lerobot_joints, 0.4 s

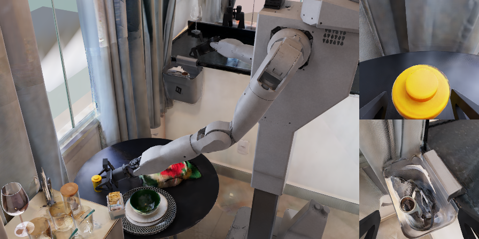R joints -9 -33 -9 77 -37 -37 -12, 671 -628 278, 75 -33 -57, -40 -91 -1, 88. L joints 23 2 17 -35 2 -11 -15, 724 435 44, 79 48 -38, 52 -85 1, 70. Torso joints -100. Base. Camera -197 1527 1349, 34 -75 -56, -91 -41 0
{"right_j1.pos": -8.6, "right_j2.pos": -32.7, "right_j3.pos": -8.9, "right_j4.pos": 77.0, "right_j5.pos": -37.4, "right_j6.pos": -36.6, "right_j7.pos": -11.7, "right_grip.pos": 98, "left_j1.pos": 23.2, "left_j2.pos": 2.5, "left_j3.pos": 16.6, "left_j4.pos": -35.0, "left_j5.pos": 2.4, "left_j6.pos": -10.6, "left_j7.pos": -15.3, "left_grip.pos": 78, "t1.pos": -100.0, "forward.pos": 0.0, "left.pos": 0.0, "turn_left.pos": 0.0}

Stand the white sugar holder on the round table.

{"right_j1.pos": -8.6, "right_j2.pos": -32.7, "right_j3.pos": -8.9, "right_j4.pos": 77.0, "right_j5.pos": -37.4, "right_j6.pos": -36.6, "right_j7.pos": -11.7, "right_grip.pos": 100, "left_j1.pos": 23.1, "left_j2.pos": 2.5, "left_j3.pos": 16.6, "left_j4.pos": -35.4, "left_j5.pos": 2.4, "left_j6.pos": -10.4, "left_j7.pos": -15.3, "left_grip.pos": 85, "t1.pos": -100.0, "forward.pos": 0.0, "left.pos": 0.0, "turn_left.pos": 0.0}
